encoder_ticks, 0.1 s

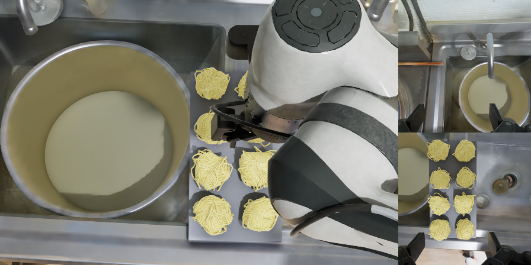R joints 56 -43 -15 -164 -16 124 52, 249 -99 228, 9 0 -100, 3 -100 0, 89. L joints 3 -63 6 -161 3 124 8, 350 355 385, 46 0 -89, -3 -100 -2, 89. Camera -39 -14 950, 38 1 -92, 3 -100 0
2682,1558,1883,179,1870,3465,2636,89,2080,1330,2120,221,2087,3464,2135,89

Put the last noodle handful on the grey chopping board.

2690,1580,1874,199,1882,3457,2626,90,2080,1330,2120,221,2087,3464,2135,90
